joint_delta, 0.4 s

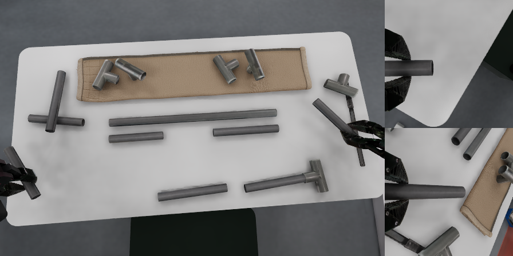R joints -13 -63 17 -75 -29 20 50, 484 -470 61, 47 43 -77, 67 -74 -1, 27. L joints -38 74 -47 -69 -26 -62 -66, 332 496 64, -10 -8 -99, -59 81 0, 26. Camera 318 39 842, 22 -3 -97, -2 -100 3

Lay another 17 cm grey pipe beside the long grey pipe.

R503500499498499500498473 L508505499473518537489474
